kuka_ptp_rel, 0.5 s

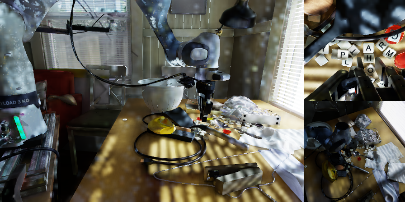R joints -9 43 1 -97 -4 142 20, 666 -92 35, 0 -3 -100, 40 92 -3, 26. Camera 151 -671 315, 40 88 -27, 91 -42 1

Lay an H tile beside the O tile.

PTP_REL {A1 -0.06, A2 0.90, A3 0.04, A4 0.53, A5 -0.17, A6 0.28, A7 -0.12}
GRIP(26.5)
